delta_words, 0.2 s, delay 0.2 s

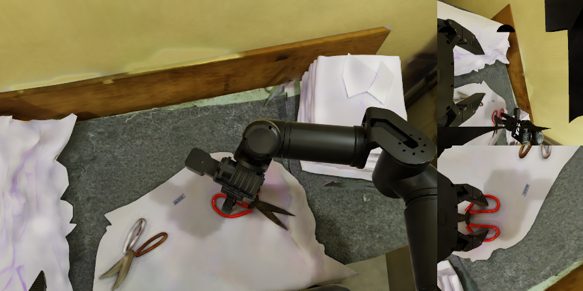R 48 1006 197, 1 100 0, 46 -1 89, 74. L -381 764 20, 19 57 80, 97 0 -23, 108. Camera 1015, 0 95 31, 100 0 0

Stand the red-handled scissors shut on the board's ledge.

R up 2 close 17
